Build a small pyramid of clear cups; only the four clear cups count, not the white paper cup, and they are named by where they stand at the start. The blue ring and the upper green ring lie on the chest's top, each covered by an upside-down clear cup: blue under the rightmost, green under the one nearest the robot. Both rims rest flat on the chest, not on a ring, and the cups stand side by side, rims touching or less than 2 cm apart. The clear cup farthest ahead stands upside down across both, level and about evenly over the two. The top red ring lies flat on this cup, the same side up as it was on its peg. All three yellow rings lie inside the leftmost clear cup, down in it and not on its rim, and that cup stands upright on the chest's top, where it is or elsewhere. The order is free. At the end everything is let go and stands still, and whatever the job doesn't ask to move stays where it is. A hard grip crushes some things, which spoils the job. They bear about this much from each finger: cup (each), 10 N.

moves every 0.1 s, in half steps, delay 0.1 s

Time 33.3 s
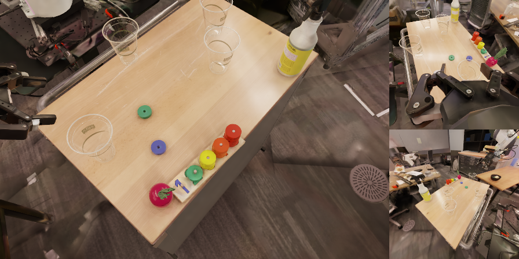C563 R437603316575556536544499410086e398510398

R488578441512504469500
R487568449510504473500
R485576447510504473500
R487578449510504473500
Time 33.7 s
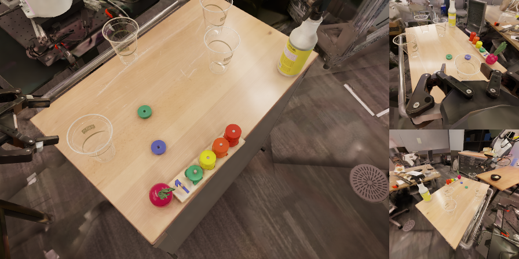C563 R436613312582544537542500409086e396521387

R489578449510504473500
R489564455509502479500
R496560462505502484500
R502550470501502488500
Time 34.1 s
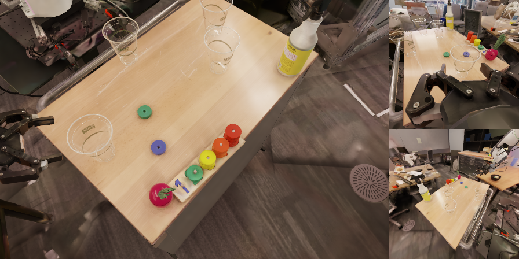C563 R434623308586533538540502408086e393533378

R509542475501502490500
R509536479499502490500
R505532480500502492500
R501522480500502492500
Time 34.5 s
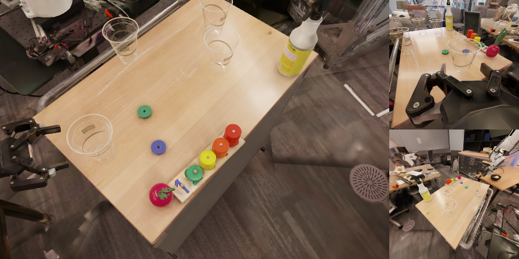C563 R435629307587530539540502409086e392539375

R499520482498502494500
R501518482498504494500
R503520484498504494500
R503522486498504494500
